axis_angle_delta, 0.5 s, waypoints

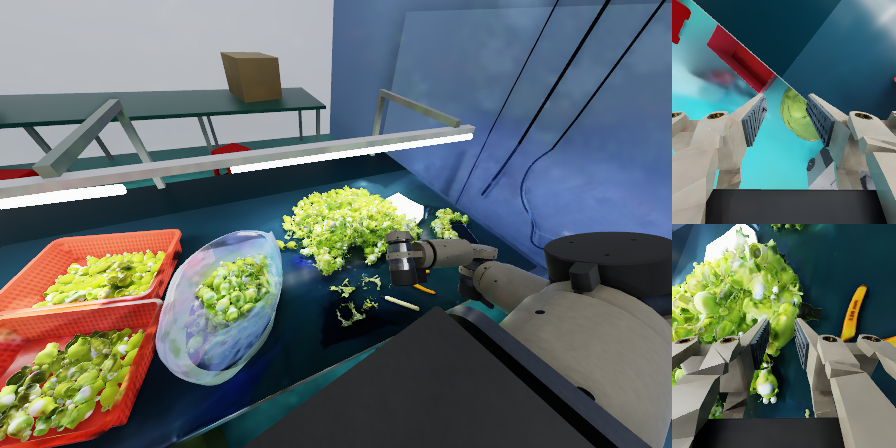R 430 -535 86, 31 -57 -76, -94 -7 -34, 26. L 364 783 168, 12 23 -96, 53 -84 -14, 42. Base. Head -31 43. Camera 114 -30 678, 61 -42 -67, -53 -85 5

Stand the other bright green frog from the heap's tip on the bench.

right position: -3.4 -2.2 2.4; rotation: 0.22 -0.36 -0.90 37.7; gripper: 1.9
left position: 0.0 0.0 0.0; gripper: 4.3
base: 0.0 0.0 0.0
